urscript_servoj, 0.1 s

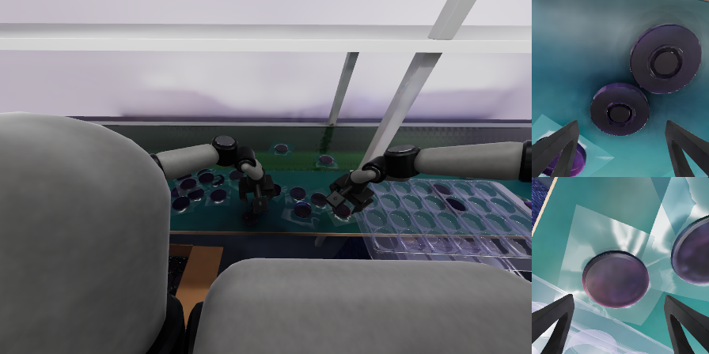R joints -70 62 -88 -109 -16 6 -57, 415 -208 43, 2 0 -100, 82 58 1, 74. L joints -45 49 -57 -110 -39 -31 -78, 426 95 41, -1 0 -100, -17 98 0, 70. Torso joints 539. Base. Camera 62 62 527, 70 1 -71, 1 -100 0
servoj([-1.2161, 1.0789, -1.5414, -1.8937, -0.2746, 0.1125, -0.9953]) # right
rq_move(44) # right
servoj([-0.7836, 0.8510, -1.0024, -1.9271, -0.6730, -0.5428, -1.3685]) # left
rq_move(56) # left
set_torso([0.539])
set_base([0.000, 0.000, 0.0000])

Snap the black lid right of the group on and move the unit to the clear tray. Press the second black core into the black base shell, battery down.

servoj([-1.1907, 1.0639, -1.5500, -1.8779, -0.2891, 0.1199, -0.9763]) # right
rq_move(43) # right
servoj([-0.7825, 0.8308, -1.0024, -1.9001, -0.6960, -0.5428, -1.3594]) # left
